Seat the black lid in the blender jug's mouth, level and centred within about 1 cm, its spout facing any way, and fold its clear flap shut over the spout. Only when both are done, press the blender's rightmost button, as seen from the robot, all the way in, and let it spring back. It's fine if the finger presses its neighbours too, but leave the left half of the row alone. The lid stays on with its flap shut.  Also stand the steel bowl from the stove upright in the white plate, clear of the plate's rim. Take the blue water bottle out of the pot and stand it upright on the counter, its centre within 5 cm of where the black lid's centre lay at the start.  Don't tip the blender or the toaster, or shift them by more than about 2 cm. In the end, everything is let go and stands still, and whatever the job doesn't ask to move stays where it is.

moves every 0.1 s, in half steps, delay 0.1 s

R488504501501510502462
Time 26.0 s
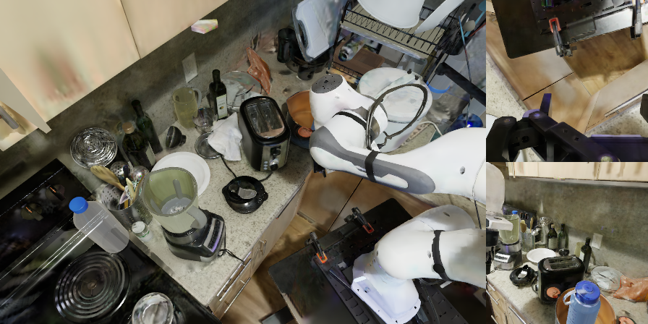C557 R574698372532595493407529476088e619601282

R476508503501518504462
R452514505502536508464
R432520511503550510475
R415524515503562512485
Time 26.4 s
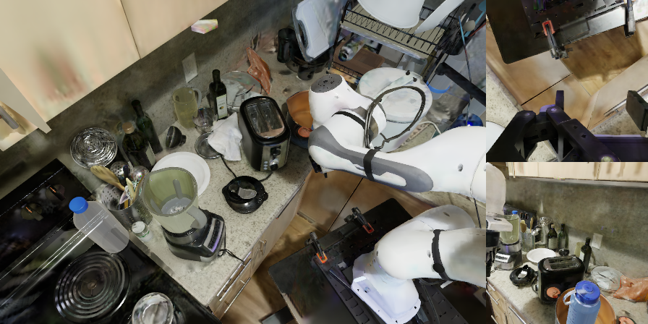C557 R570700372528595490404527488055e617600284

R408526519503568512495
R405528522503572512500
R405526522503572512500
R405526522503572512500
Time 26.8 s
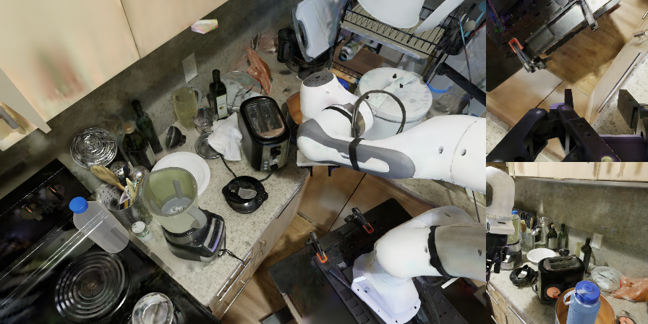C557 R558704373518597485404521520050e612598291

R404526521503574512500
R404526521503574512500
R404526521501574512500
R408524519501574512500
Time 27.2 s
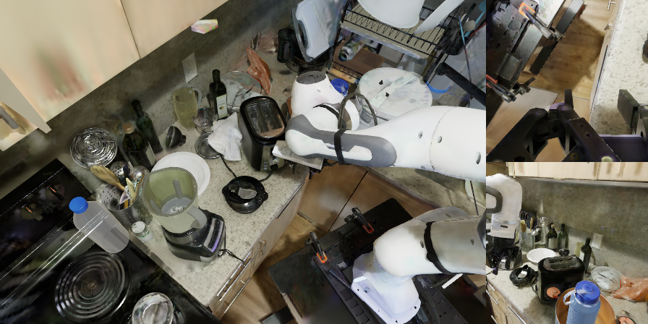C557 R545708375506598483416514552050e608596297

R414522518501574512500
R424520517504574513500
R432516517504574513500
R442516514504574513500
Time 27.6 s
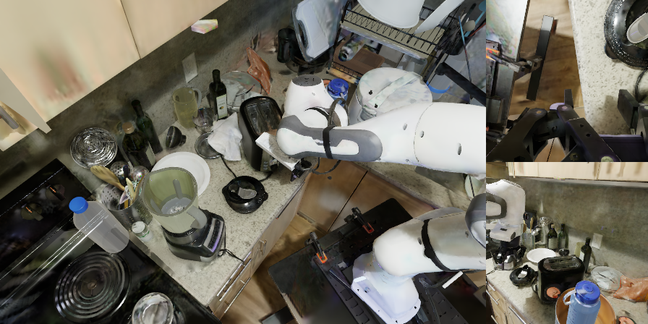C557 R533711377493599484439508578050e605596301

R449518512503574512500
R457520508503574512500
R458520507505574511500
R434534510505570511500
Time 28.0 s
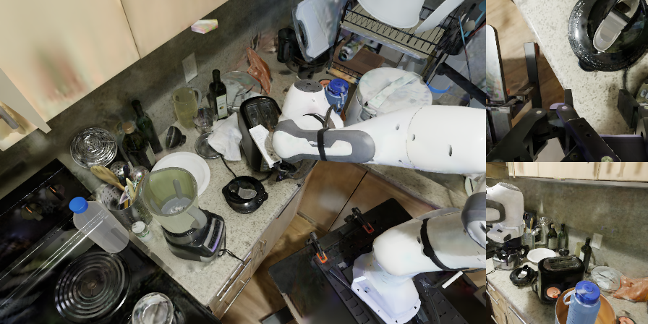C557 R525714379482598490469504595050e603596303

R410548513505566511500
R392566514503562512500
R383580514501560512500
R404574514499550511500
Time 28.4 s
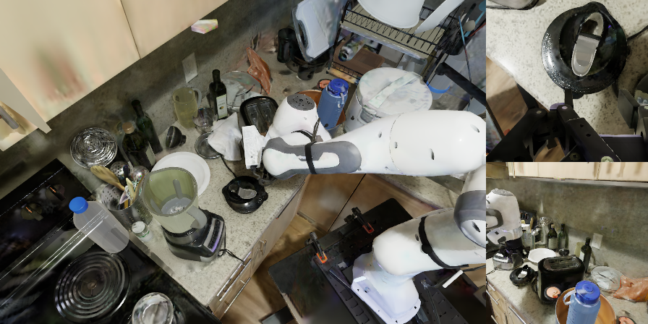C557 R512721379476597501499498600050e599596308

R427560514496540509500
R453536517495526505500
R472516518497516505500
R482502517501510502500
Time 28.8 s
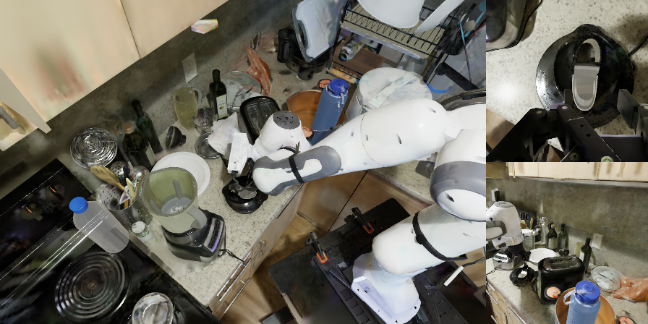C557 R504729380473596503514501599050e593597318

R489496513501506502500
R490494509
R491494507
R493496506
